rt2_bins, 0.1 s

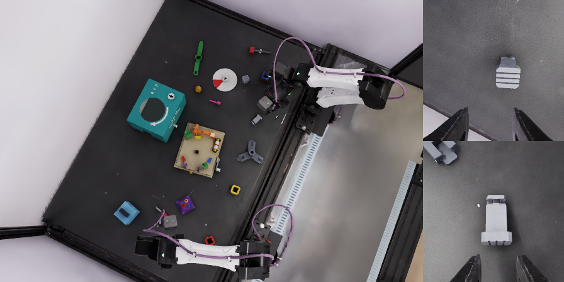R 175 -202 50, 24 59 -77, 93 -36 1, 23. L 275 417 116, 5 6 -100, -83 -55 -8, 29. Camera 192 275 1369, 9 -20 -98, -90 -43 0

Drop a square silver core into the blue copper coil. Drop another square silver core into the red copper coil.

0 128 128 128 128 128 128 188 128 128 126 128 128 128 172
